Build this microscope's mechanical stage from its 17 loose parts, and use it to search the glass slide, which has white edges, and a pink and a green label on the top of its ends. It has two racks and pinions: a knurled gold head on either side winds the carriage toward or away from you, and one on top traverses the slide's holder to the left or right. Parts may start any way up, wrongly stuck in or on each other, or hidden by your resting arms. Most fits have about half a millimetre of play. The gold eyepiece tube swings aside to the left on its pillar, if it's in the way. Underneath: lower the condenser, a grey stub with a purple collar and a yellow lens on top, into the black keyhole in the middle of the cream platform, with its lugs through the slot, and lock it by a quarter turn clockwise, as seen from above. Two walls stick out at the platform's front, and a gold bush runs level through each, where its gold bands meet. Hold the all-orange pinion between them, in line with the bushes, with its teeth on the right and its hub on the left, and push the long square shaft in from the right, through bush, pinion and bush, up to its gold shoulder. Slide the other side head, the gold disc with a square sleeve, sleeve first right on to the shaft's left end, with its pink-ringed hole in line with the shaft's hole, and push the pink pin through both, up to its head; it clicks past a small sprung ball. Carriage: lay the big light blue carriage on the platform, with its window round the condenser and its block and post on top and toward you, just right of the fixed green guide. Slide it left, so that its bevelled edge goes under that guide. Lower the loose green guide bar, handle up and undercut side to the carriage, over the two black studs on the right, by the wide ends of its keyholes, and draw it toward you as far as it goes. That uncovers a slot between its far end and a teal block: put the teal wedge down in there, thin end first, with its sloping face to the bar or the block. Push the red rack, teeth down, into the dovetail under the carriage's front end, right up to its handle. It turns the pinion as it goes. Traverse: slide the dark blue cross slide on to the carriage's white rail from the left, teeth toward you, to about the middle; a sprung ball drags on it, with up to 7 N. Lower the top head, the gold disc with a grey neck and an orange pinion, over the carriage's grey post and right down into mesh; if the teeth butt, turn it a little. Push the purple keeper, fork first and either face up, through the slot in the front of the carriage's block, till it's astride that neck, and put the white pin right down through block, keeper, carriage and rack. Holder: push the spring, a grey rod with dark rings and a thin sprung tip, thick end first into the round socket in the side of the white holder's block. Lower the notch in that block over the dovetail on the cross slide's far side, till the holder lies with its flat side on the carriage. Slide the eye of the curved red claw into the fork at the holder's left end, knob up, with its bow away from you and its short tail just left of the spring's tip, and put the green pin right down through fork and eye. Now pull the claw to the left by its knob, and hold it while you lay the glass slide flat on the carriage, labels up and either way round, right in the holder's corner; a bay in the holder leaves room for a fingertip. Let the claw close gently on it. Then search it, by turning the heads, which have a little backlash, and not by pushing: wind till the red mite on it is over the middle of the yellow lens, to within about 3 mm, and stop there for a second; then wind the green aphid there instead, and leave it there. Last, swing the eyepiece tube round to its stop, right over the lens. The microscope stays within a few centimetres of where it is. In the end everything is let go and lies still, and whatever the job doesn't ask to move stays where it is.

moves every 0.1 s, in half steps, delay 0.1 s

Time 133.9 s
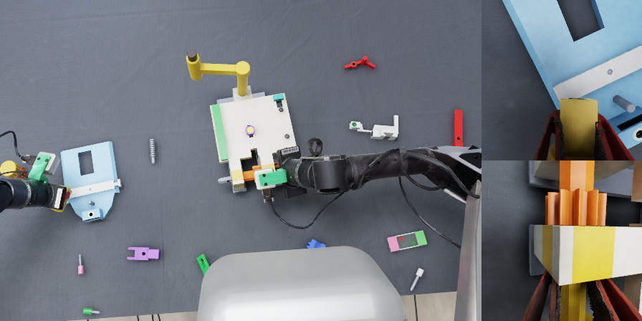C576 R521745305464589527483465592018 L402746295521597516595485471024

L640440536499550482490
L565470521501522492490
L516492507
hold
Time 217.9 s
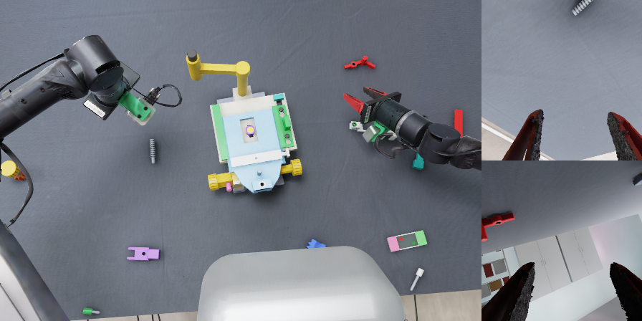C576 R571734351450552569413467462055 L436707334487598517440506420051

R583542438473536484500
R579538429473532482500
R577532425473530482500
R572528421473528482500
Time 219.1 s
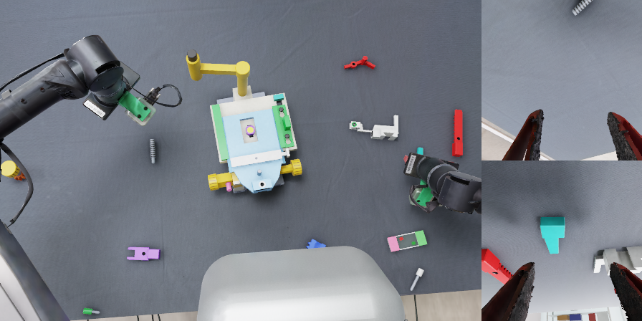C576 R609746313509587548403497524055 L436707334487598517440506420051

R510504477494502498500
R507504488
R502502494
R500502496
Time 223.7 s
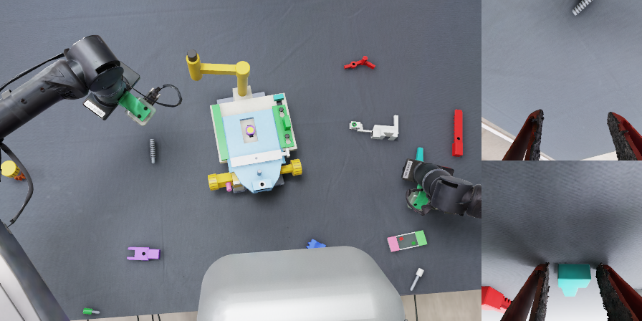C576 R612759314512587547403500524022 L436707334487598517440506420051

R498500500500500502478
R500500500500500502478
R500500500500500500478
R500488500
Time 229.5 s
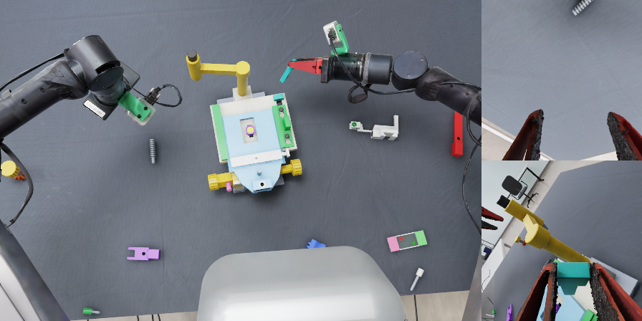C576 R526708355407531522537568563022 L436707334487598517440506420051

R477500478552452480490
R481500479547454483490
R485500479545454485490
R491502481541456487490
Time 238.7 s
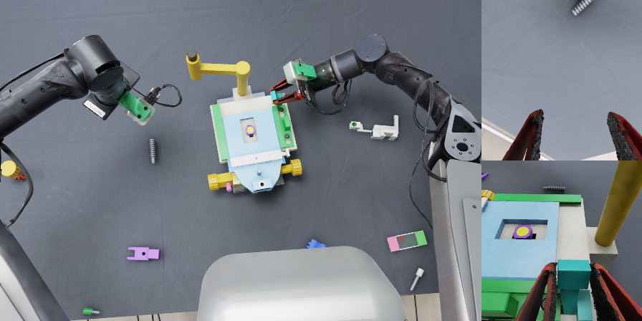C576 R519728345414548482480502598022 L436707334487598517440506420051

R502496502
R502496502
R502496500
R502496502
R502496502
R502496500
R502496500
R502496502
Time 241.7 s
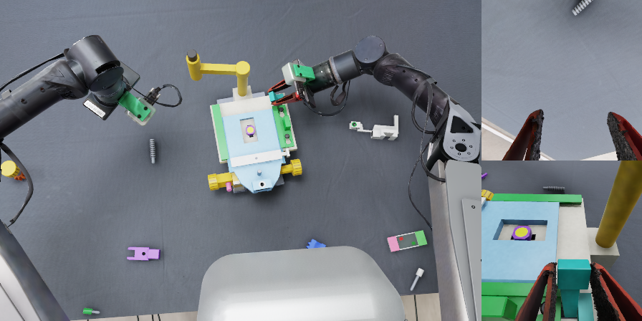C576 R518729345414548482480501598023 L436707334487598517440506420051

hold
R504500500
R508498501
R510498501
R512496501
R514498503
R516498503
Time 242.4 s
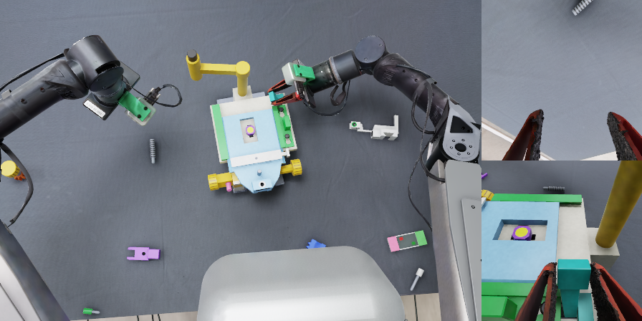C576 R518729345414547482480501598023 L436707334487598517440506420051

R518498503
R520498503
R522498506
R524500506
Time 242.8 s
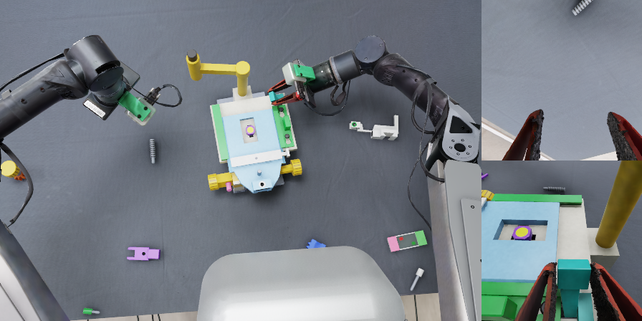C576 R518729345414547482480501598023 L436707334487598517440506420051

R524502506
R524504506
R524504506
R524506504
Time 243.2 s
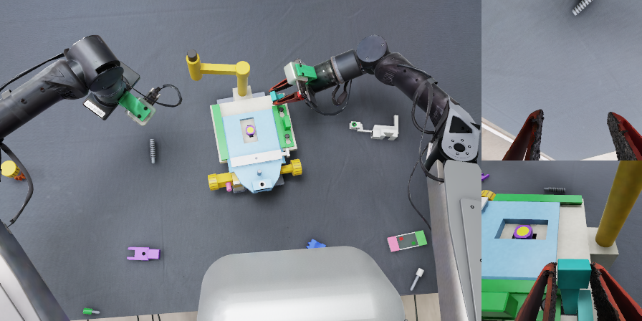C576 R519729345413547481480501598023 L436707334487598517440506420051

R524508504
R526508504
R526510504
R524510504
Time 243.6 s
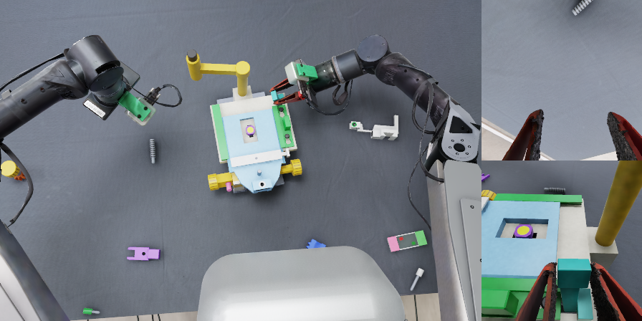C576 R519728345413546481479501598023 L436707334487598517440506420051

R522510504
R522510504
R522510502
R518510501
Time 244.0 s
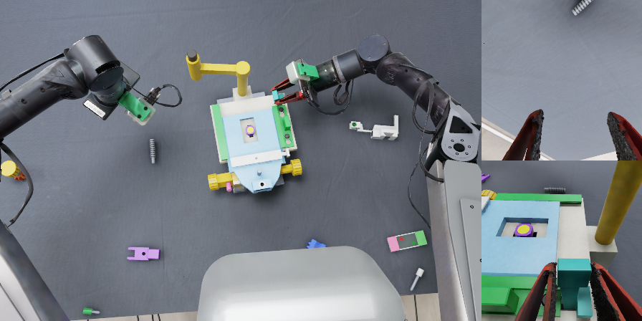C576 R520728345413546481480501598023 L436707334487598517440506420051

R516508501
R496490500
R490484499
R490484499
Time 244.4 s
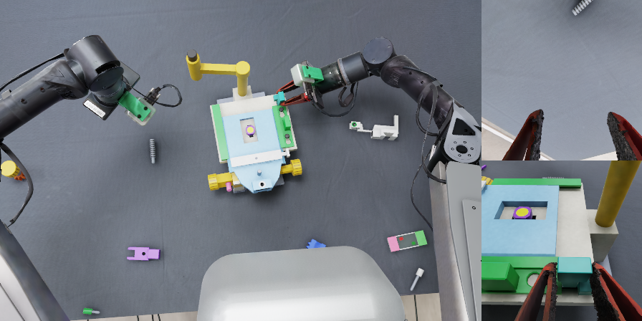C576 R523732346414549483481502598022 L436707334487598517440506420051

R492484499
R492488499
R492490499
R492490497
R494490498
R494492500
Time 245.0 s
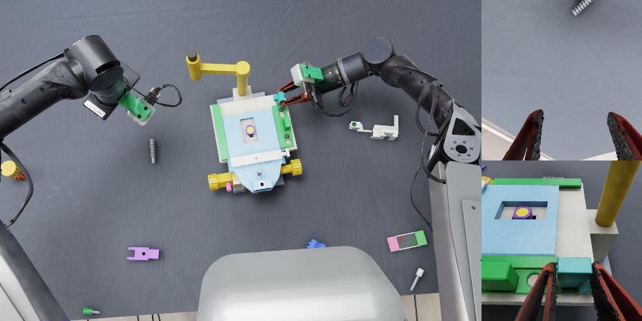C576 R523732345414549483481502598022 L436707334487598517440506420051

R496492500
R496492500
R496494500
R496494500
R498506502
R498512500
R498510500
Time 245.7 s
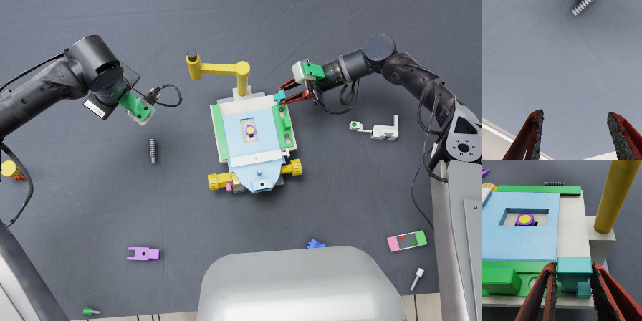C576 R523729346414548482480501598023 L436707334487598517440506420051

R498510500
R498512500
R498514498
R498510498
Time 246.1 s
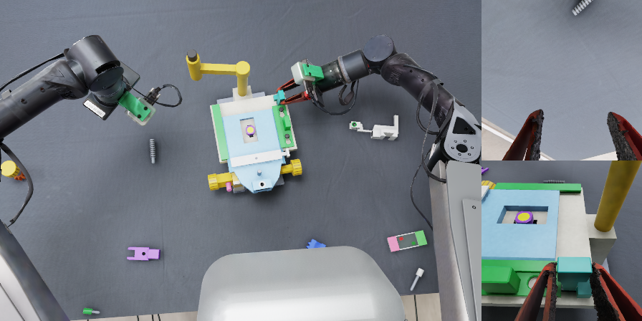C576 R523730346414548482480501598023 L436707334487598517440506420051

R498510498
R498508500
R498510500
R498508500
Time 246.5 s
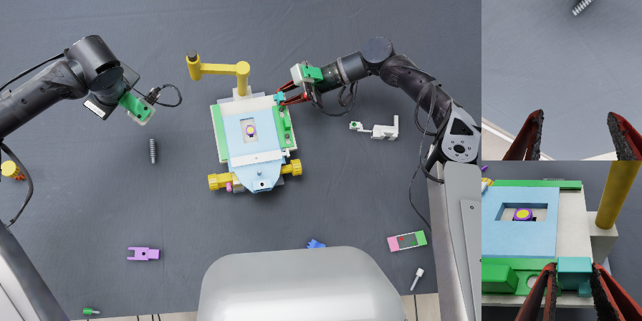C576 R523732346414548482480501598022 L436707334487598517440506420051

R498508500
R498508500
R498508500
R498508500
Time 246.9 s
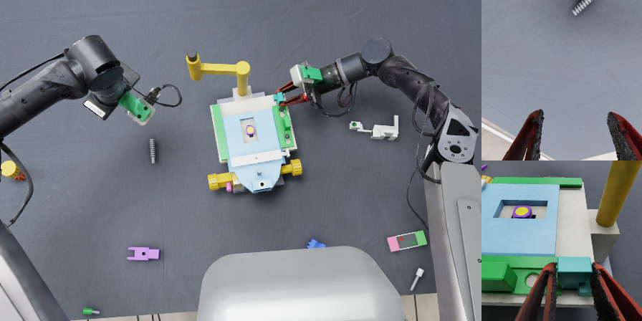C576 R523733346414548482480501598022 L436707334487598517440506420051

R498510500
R498512500
R498514500
R498512500
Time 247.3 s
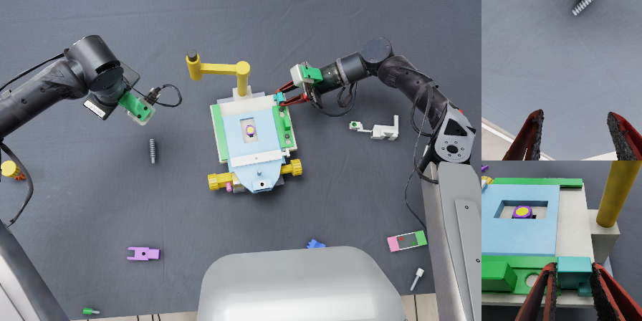C576 R523733346414547481480502598022 L436707334487598517440506420051

R498512500
R498512500
R498512500
R498512500
R498512500
R498512500
R498510500
R498510500
R498510500
R498510500
R498510500
R498510500
R498510500
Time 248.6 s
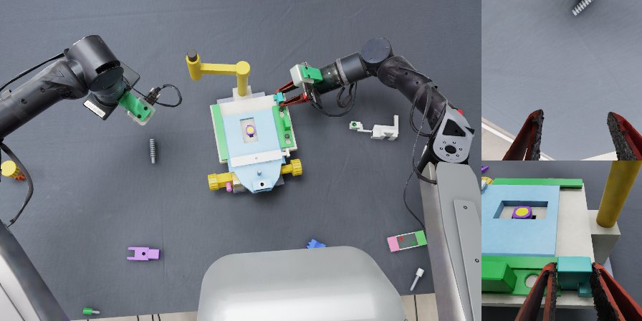C576 R523733346414547481480502598022 L436707334487598517440506420051

R500510500
R500508500
R500508500
R500508500
R500508500500502498533
R500508500500502498533
R504500496500498500520
R509498493
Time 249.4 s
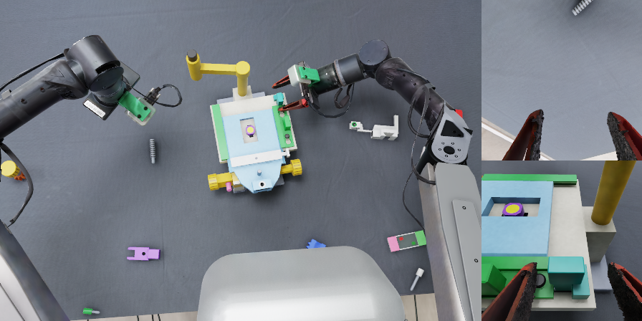C576 R522734347414548484482501598053 L436707334487598517440506420051

R506498494
R502494500
R502488504
R510482507
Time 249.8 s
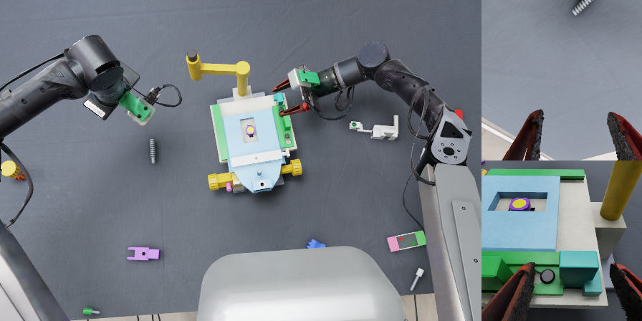C576 R522736345414548482481502598054 L436707334487598517440506420051

R519476509
R525474512
R525474510
R524476508
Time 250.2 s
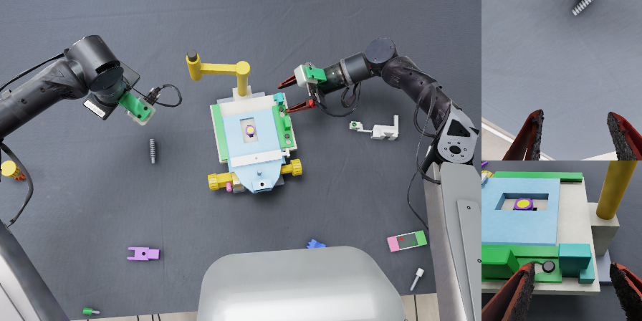C576 R526733346414548482480501598054 L436707334487598517440506420051

R520478507
R518476507498500502500
R514470507
R513468511
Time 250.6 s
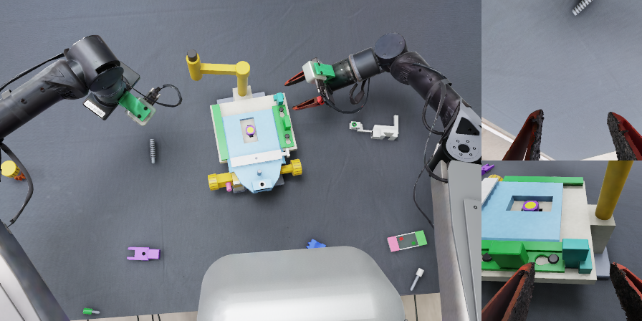C576 R530729346414548481479502598054 L436707334487598517440506420051

R509474509
R506474504
R500470500
R500464504
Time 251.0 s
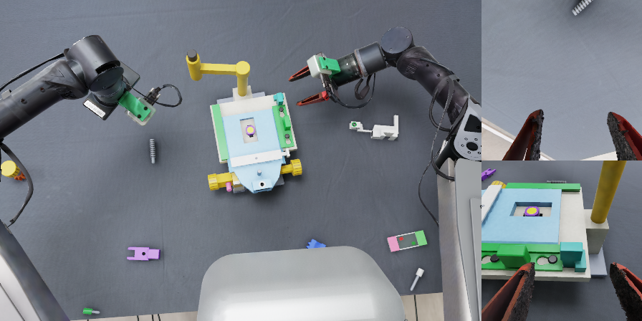C576 R531725347414548481479502598054 L436707334487598517440506420051

R503470508
R502484506
R500494504
R500498504
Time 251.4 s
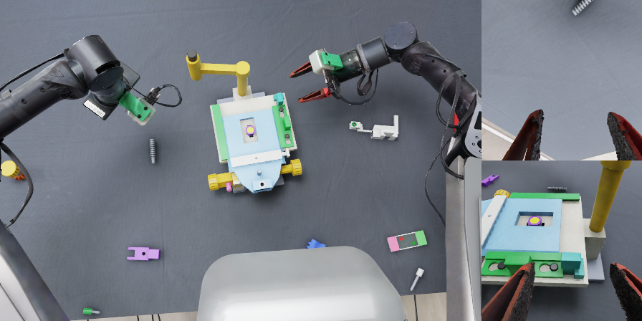C576 R531721347414547481479502598054 L436707334487598517440506420051

R500498504
R500498504
R500498504
R500498504
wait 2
R504502500502500498500
R518512497506498494500
R539524493511494489500
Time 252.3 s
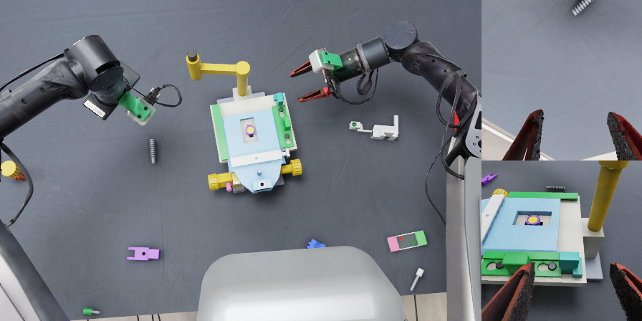C576 R531721347414548481479501598054 L436707334487598517440506420051

R561536488515490483500
R579546483521486479500
R598552479526484476500
R614556478528482472500
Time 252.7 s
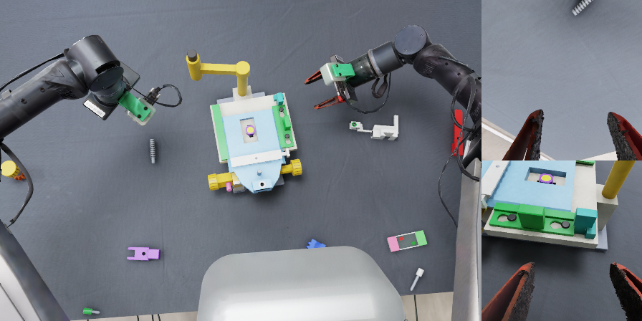C576 R543728345423561482471491595054 L436707334487598517440506420051

R630558473530478468500
R640556472532474466500
R648550470535472464500
R655544469537470462500
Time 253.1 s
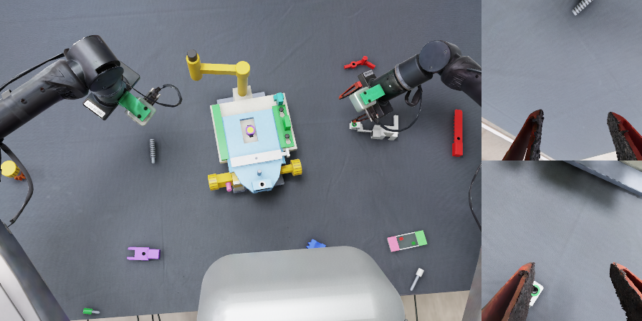C576 R568739341443581487451479585054 L436707334487598517440506420051

R655534467537468462500
R653524467535468462500
R649514468535466462500
R639504468533466462500
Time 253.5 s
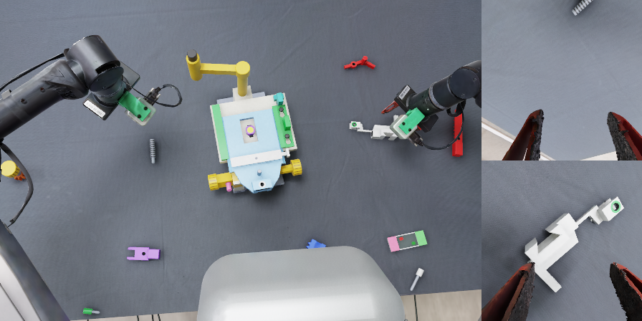C576 R601745336472596503424476560054 L436707334487598517440506420051

R629496467531466464500
R615486468528466466500
R602480469526470466500
R588476470524472470500
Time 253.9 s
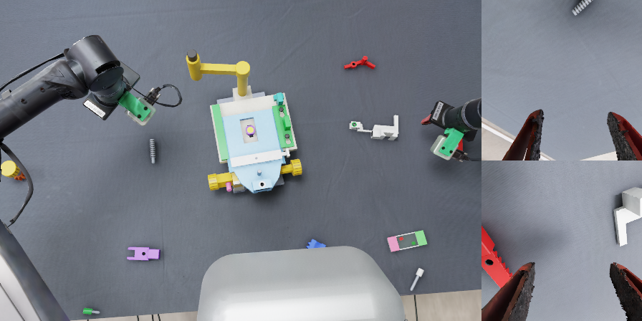C576 R621743333492598519409485538054 L436707334487598517440506420051

R572474471520474473500
R560474474516478477500
R544478479513480481500
R529484482509486485500
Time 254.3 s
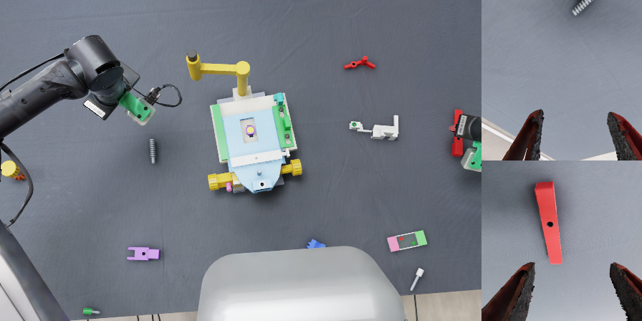C576 R634738329505594533402498520054 L436707334487598517440506420051

R517492485505492490500
R507498490
R500502494
R498504494
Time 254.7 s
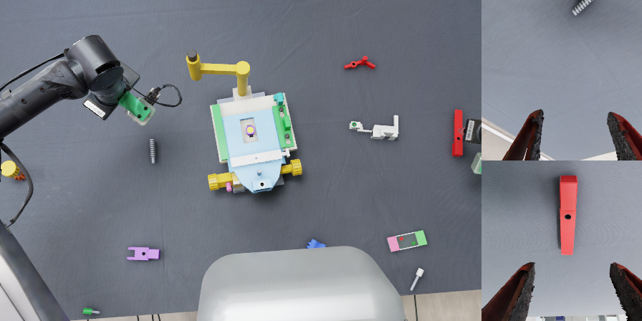C576 R638735328509592537401503516054 L436707334487598517440506420051

R498504494
R498504494
R498502496
R500502496
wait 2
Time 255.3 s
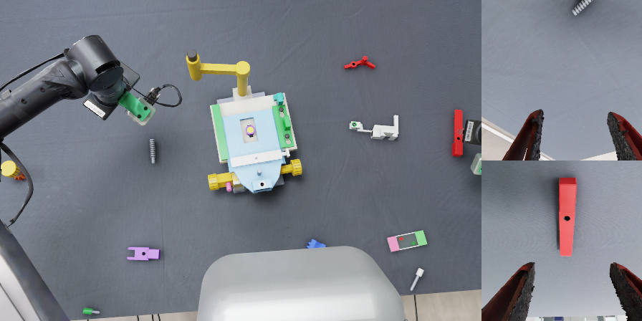C576 R637736327509593537401503515054 L436707334487598517440506420051

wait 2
R502512506
R504544524502500502500
R507584541
R505608542502498504500
R500608532
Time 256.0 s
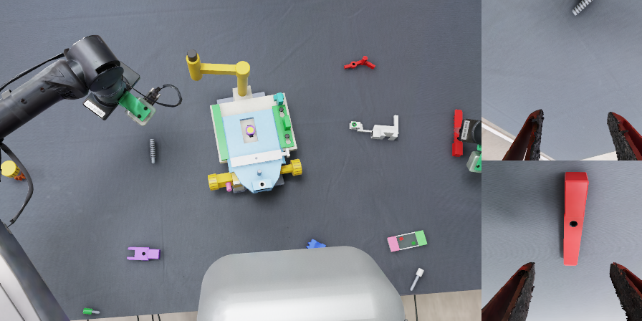C576 R639746332508592538401502515054 L436707334487598517440506420051

R501578518
R497536508
R498510506
R500500506
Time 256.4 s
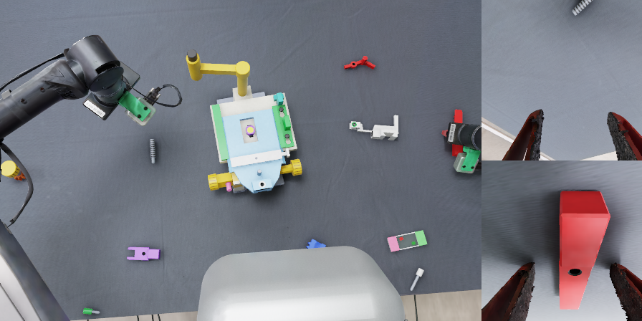C576 R639759335506592538401501514054 L436707334487598517440506420051

R502498504
R504498504
R502498504
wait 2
R500500502500500500460
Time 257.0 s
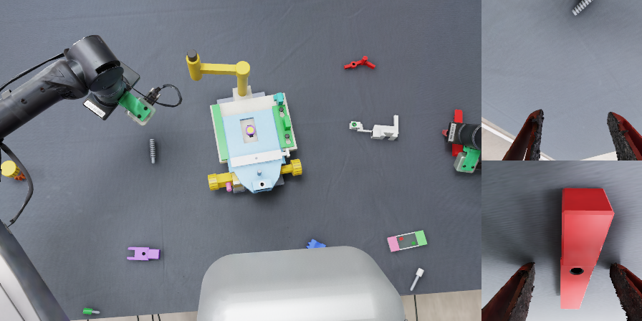C576 R640759335506592538401501514054 L436707334487598517440506420051

R500500502500500500460
R500500502500500500460
R498500502500500500478
R500500502500500500482
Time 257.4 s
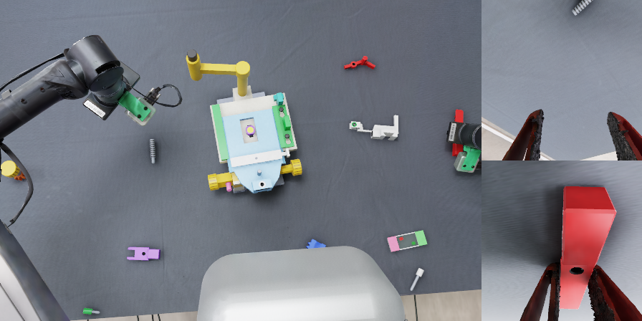C576 R640759335507592538401501515019 L436707334487598517440506420051

R500500500500500500482
R500500500500500500482
R500488500
R500476500
R500468500
R502466496
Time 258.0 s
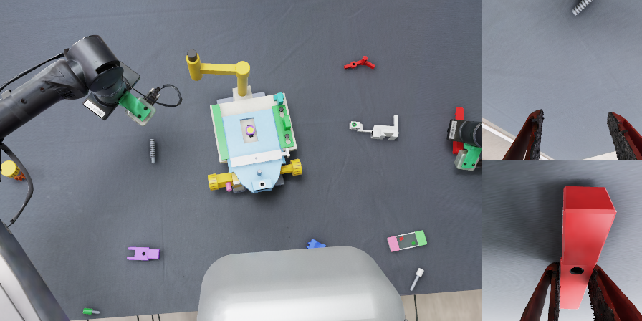C576 R639756336506592538401501514018 L436707334487598517440506420051

R502466496
R502476496
R502490496
R500498494
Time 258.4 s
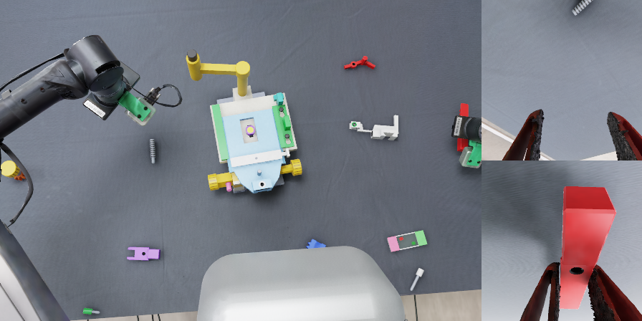C576 R639751336506592539401501515018 L436707334487598517440506420051

R500500494
R500500496
R500500496
hold
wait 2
